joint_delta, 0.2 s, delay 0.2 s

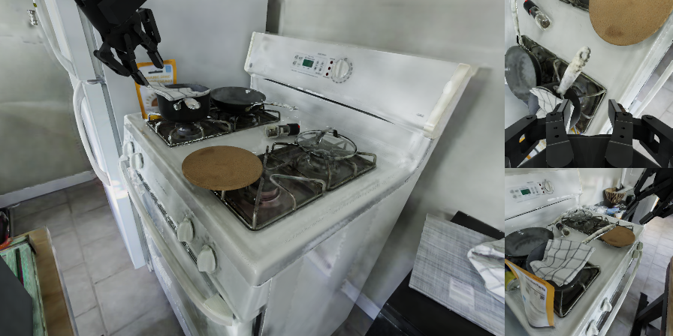R joints -182 -116 140 -142 -75 67, 379 185 231, 47 24 -85, -78 -35 -52, 46. Camera 218 -366 341, 54 65 -53, 79 -61 6

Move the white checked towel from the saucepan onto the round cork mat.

R651721553055408755501
